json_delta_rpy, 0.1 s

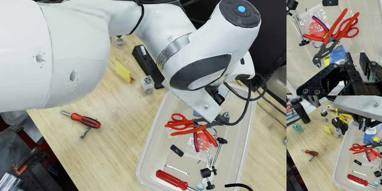R 629 -180 199, 3 2 -100, 0 100 2, 20. Camera 309 -282 813, 33 32 -89, 69 -72 0

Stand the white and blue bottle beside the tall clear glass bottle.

{"arm": {"position": {"x": 7.7, "y": -0.4, "z": 3.4}, "rotation": {"roll": 0.3, "pitch": 0.1, "yaw": 3.5}}}
